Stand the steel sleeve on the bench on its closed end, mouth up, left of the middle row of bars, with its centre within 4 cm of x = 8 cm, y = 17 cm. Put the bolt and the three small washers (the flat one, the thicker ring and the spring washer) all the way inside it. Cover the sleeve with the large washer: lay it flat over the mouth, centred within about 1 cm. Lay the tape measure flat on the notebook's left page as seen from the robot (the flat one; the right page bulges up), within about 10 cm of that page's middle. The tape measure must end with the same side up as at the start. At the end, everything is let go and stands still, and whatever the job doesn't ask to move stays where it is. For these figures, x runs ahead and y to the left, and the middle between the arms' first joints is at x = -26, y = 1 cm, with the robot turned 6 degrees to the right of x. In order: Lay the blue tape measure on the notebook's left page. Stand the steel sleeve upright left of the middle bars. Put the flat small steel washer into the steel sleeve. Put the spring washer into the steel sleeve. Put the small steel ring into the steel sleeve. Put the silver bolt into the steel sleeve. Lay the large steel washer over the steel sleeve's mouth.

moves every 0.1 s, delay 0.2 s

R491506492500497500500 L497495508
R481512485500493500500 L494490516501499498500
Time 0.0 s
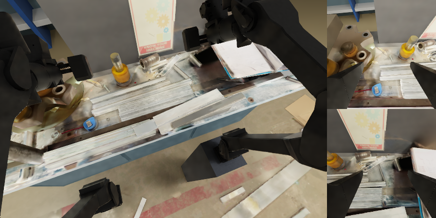C561 R530576369477567571594497533086 L419577330473564572595504532086

R467520474498489501500 L493487519
R458525467497488503500 L493488518501499498500
R452529462495487503492 L496493511
R450529462495487503492 L499497504
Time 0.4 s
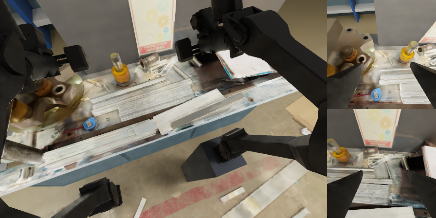C561 R518583360467568566589499546086 L417573337474564572594502533086

R448529463494488502494
R448528464494489503500
R447528465493491502495
R446528467493492502500
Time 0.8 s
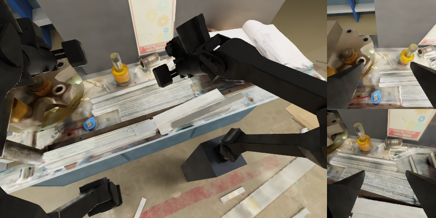C561 R497595344454571554580506560070 L416573338474564572594502533086

R444526468493494501500
R443526470494495501500
R442525471494497500500
R441524473494499500500
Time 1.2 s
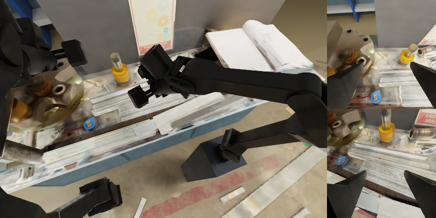C561 R474607331449575542574513566071 L416573338474564572594502533086

R440524475495501500500
R439524476495502501500
R439523478496502500500
R439522480496502500500
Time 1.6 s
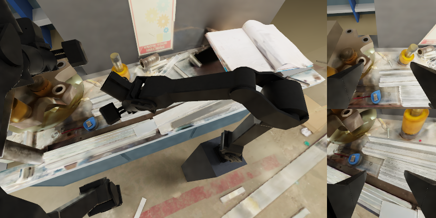C561 R451618321449578537574517565071 L416573338474564572594502533086

R439522483497502500500
R441523485498502500500
R456520491
R470517495
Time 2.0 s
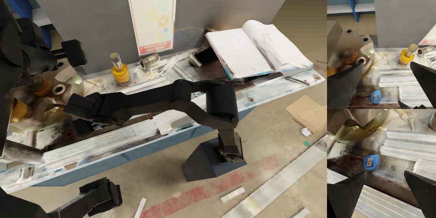C561 R426628313451580535576520562071 L416573338474564572594502533086

R486509500
R495502500
hold
hold
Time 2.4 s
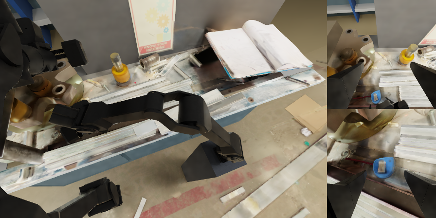C561 R419633312451580535576519562071 L416573338474564572594502533086

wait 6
R497504502
R493508504500501501500
R492513504
R492517503
R493517503
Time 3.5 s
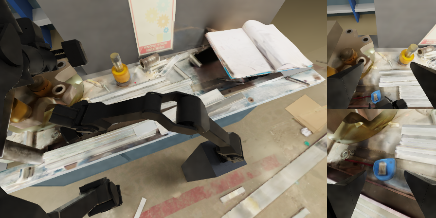C561 R417636313451579536577520561071 L416573338474564572594502533086

R493516503
R496512503
R497508501
R498503500500500500460
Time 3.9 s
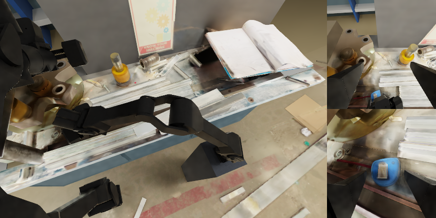C561 R415642314451579536577520561071 L416573338474564572594502533086

R499500500500500500460
R499500500500500500460
R500500501500500500460
R500500500500500500460
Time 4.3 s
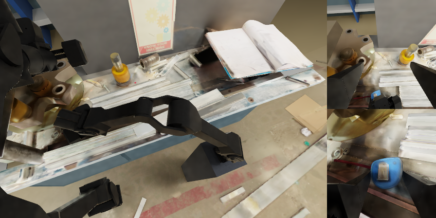C561 R415643314451580536577520561054 L416573338474564572594502533086

R500500500500500500460
R508491502
R516482504500501500490
R534476512500503501490
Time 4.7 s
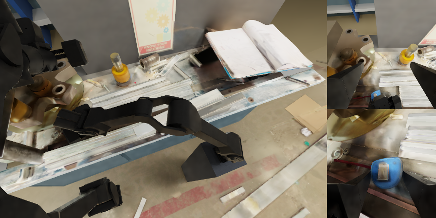C561 R416643314451580536577520561054 L416573338474564572594502533086

R547475517500504501490
R556477523500506501490
R558478525500506502490
R559479526500507502490
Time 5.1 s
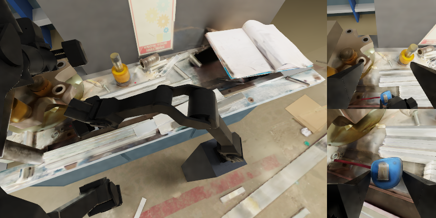C561 R432632321453579538580520556054 L416573338474564572594502533086

R559481525501508502490
R559482526501509502490 L502512498499500499500
R559483526501509502490 L504526495497501499500
R559483528501510502490 L509546491492502498487
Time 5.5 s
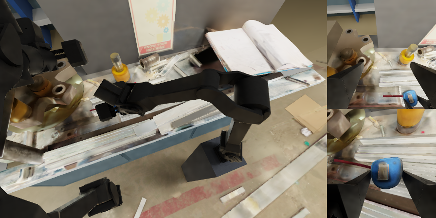C561 R456624330455577544585523548054 L416574337474564572594501533086

R560484528501512502490 L511558488488502496487
R561485528501513502490 L514566485484502495479
R560485528501514501490 L514566484483502495487
R560486528501515500490 L516567482482503495472
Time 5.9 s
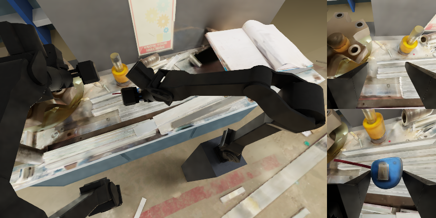C561 R480617341460576552591525533054 L421595333479576562595501530066

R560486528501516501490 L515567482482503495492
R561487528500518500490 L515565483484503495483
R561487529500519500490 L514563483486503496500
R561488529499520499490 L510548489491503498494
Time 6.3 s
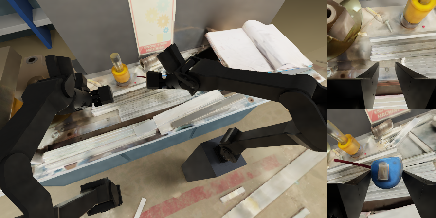C561 R504611352472575560596525513054 L427622326488590542597501526036

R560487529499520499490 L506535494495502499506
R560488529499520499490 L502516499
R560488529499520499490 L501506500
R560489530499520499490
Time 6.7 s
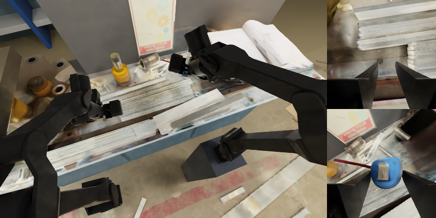C561 R529606363491576564596524485054 L430638322491593534597501524030

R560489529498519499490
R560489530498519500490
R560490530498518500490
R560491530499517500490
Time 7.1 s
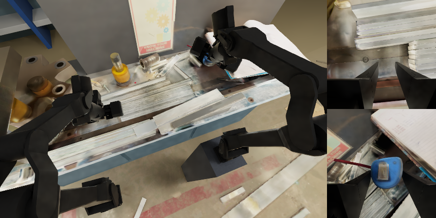C561 R554602375510578562589522459054 L430638322491593534597501523030

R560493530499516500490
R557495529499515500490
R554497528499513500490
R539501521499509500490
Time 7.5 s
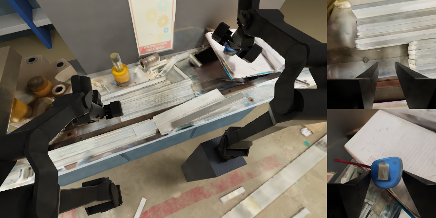C561 R577600386523579556577521439054 L430638322491593534597501523030

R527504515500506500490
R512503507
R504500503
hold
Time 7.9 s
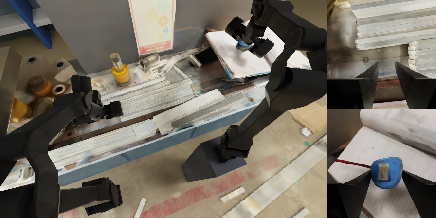C561 R589602392528580553570520432054 L430638322491593534597501523030

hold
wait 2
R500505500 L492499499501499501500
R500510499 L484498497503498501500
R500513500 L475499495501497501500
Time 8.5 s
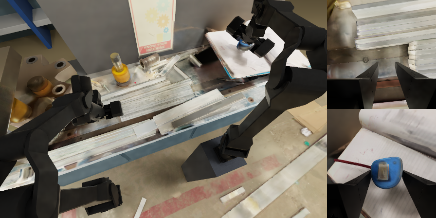C561 R589602392528580553571520432054 L429637322491593535597501524030

R500511500 L471499495
R500508500 L476501497499498500500
R500506500 L484504498499498499500
R500503500500500500520 L494504499
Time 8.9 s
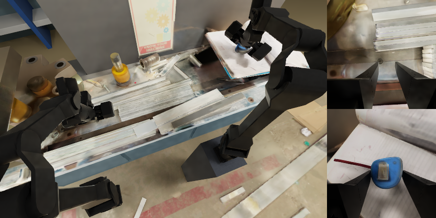C561 R589606392528580553571520432054 L419637321488593535596502527030

R500501500500500500520 L498501500
R500501500499500500519
hold
R498488497499497498500
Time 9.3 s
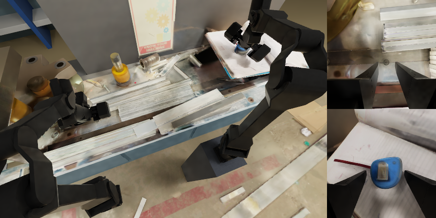C561 R589607392528580553571520432074 L417638321489593535596501528030

R495475494498494496500
R485467492497488493500
R476467492497483492500
R460482495496475489500
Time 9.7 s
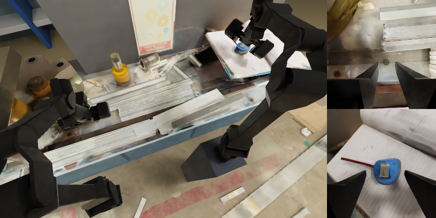C561 R587599391528580554577515438073 L417638321489593535596501528030

R448496497496469487500
R441511500496464484500
R440516502497462482500
R442520504498461481500
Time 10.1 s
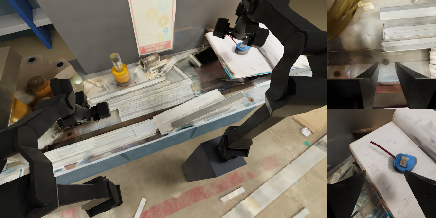C561 R568595390517579559597498474073 L417638321489593535596501528030

R444520504499461480500
R445520503499462479500
R445520503499462479500
R444520504499462479500
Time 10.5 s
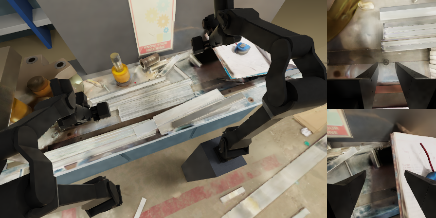C561 R544603393504577563592472529073 L417638321489593535596501528030

R445520504499462479500
R444518503499462478500
R443517504500462479500
R441517504500462479500
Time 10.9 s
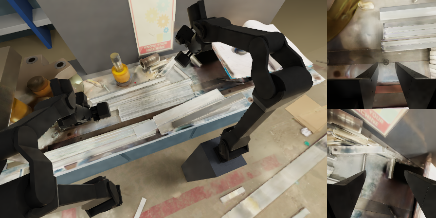C561 R521610394492579561553452570073 L417638321489593535596501528030

R440517504501462479500
R436517504501462479500
R434517505501462480500
R434516506502466484500
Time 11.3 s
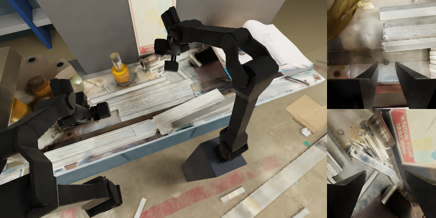C561 R495618396484583554494445583073 L417638321489593535596501528030

R437516507502470486500
R453516508502479491500
R468514508502487494500
R487509505501495498500
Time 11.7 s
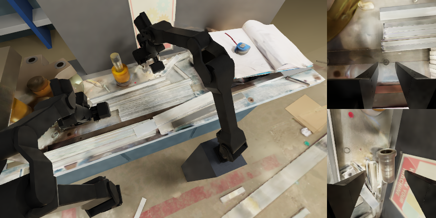C561 R471626397478586546450449570073 L417638321489593535596501528030

R495503502
R500500500
hold
hold
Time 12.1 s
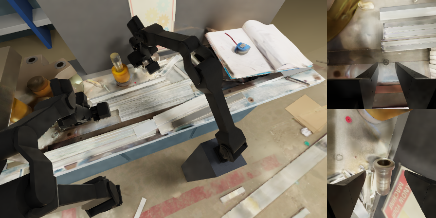C561 R467628399477586546446449567073 L417638321489593535596501528030

hold
R499505503 L500508502
R498510506499499500500 L499517503
R496517509 L500518504500500500494
R494520511 L499516503500500500494
R494520511 L499510502
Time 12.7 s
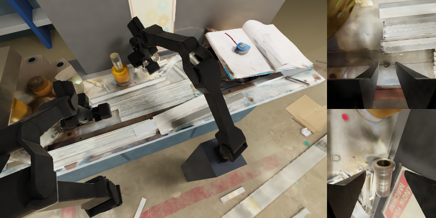C561 R467632401477586545446450568073 L417643322489593535596501528026

R494518510 L499507501
R495513507 L500505500
R497510505 L501505499
R499505502501500500460 L501503499500500500495
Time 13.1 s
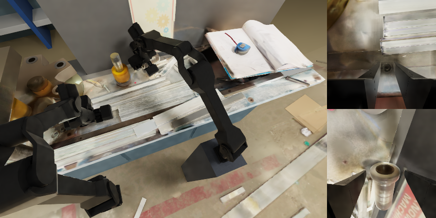C561 R465639404477586545446450568073 L417646322489593535596501528024

R499501501501500500460 L500501499500500500495
R499501499500500499460 L500500500499500500493
R499500500500500500460 L501499500
R500499500500500500460 L501500499500500500484
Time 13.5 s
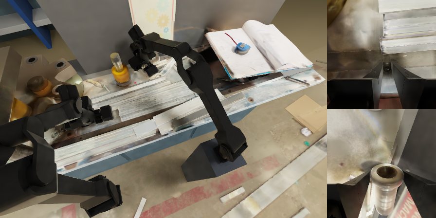C561 R465641405477586545446450568055 L417647322489593535596501528016

R500499500500500500460 L500500499500500500485
L499489499500499500489
L499480497500498500489
L493463499500492500489
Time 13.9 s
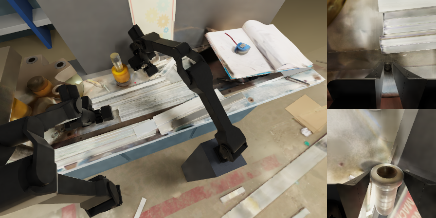C561 R465641405478586545446450568055 L417646321489593534596501528012

L487453501500488500490
L477446505500483500490
L473446507500480500490
L470447509500478500490
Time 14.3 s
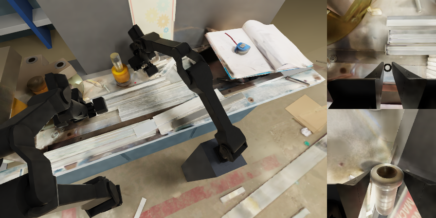C561 R465641405478586545446450568055 L412629322484593532591501542012

L469448510500479500490
L473449508501482500490
L476450506501484500490
L484463503500490500490
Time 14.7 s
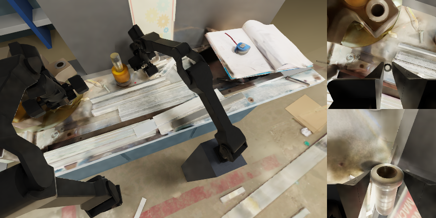C561 R465641405478586545446450568055 L400608326476593527575500566012

L489472502500494500490
L496487501
L499495500
hold
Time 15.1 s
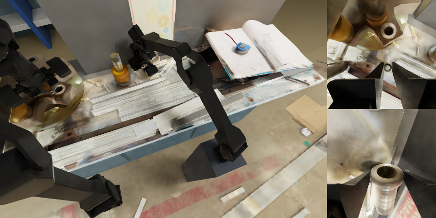C561 R465641405478586545446450568055 L395596327474593524568500573012

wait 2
R499495501501500501490
R498490502502500501490
R502481496
R505474489502499502490
R507461480504500506490
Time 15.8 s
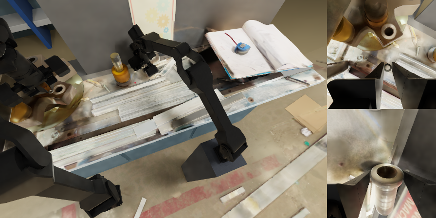C561 R465640404478587545446451568055 L395596327474593524568500573012

R507454474505502510490
R505449468506505517490
R503447466508507523490
R498447463507507529490
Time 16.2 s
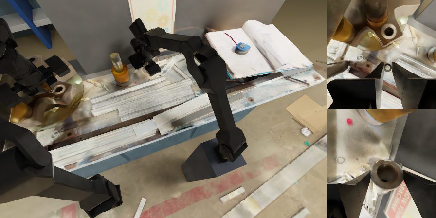C561 R468625394470582549454443568054 L395596327474593524568500573012

R496448460506507532490
R490454456502505533490
R484459453498502533490
R477467452493499531490
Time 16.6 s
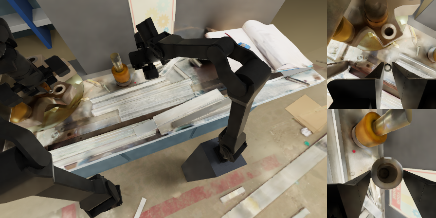C561 R467608379449563559488427567054 L395596327474593524568500573012

R473473450489497529490
R469481450484496525490
R466487451481495522490
R463492452478494517490
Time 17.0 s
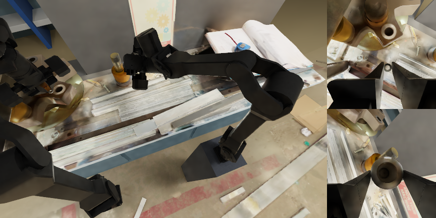C561 R457600359428549550513439578054 L395596327474593524568500573012

R463496452476494513490
R463500454476494509490
R463503454477494507490
R465505456480494506490
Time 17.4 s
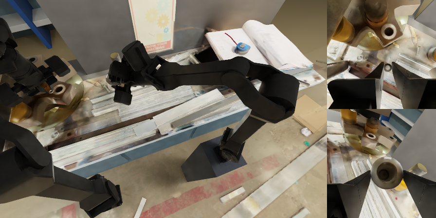C561 R443603340419550530517471594054 L395596327474593524568500573012

R467506456482494506490
R477507468488496506490
R485507480493498506490
R493500493498499504490
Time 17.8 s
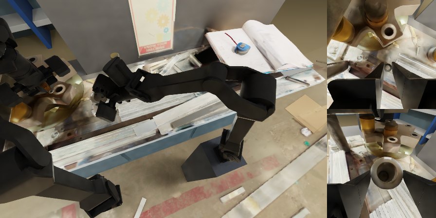C561 R431610323415552512512497599054 L395596327474593524568500573012

R497494499
R498489500501500503490
R498488500501500503490
R498489500501500503490
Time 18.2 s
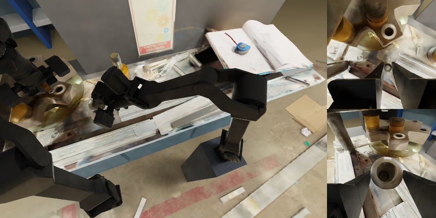C561 R431613322415551511512499599054 L395596327474593524568500573012

R498491500
R499497500
hold
hold
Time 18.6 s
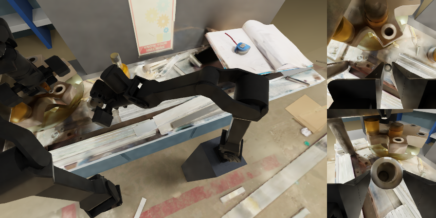C561 R430611322414549512512498599054 L395596327474593524568500573012

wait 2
R501502499501498493490
R502505499502497485490 L501500501
R503506498503496482490
R503509498503496482490
R503509498503496482490
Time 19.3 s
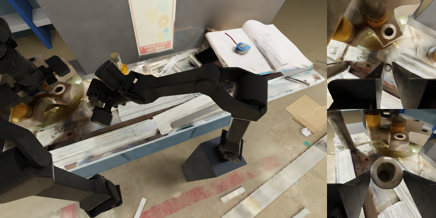C561 R430611322422561509508495600054 L395596327474593524568500573012

R503507499503497482490
R502511500502498489490
R501517500501499496490
R501517500
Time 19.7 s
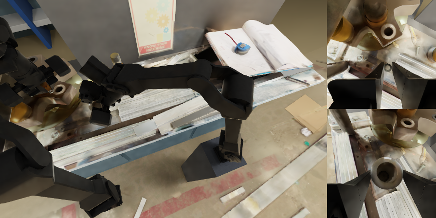C561 R431614321436576508501490599054 L395596327474593524568500573011

R501514500
R501510500
R501509500
R501510500
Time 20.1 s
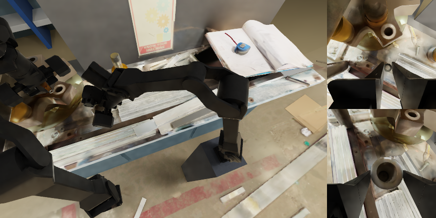C561 R431619321435576508500490599054 L395596327474593524568500573011

R501510500
R501506500499500499529
R502506499499500498529
R502506499499501498526
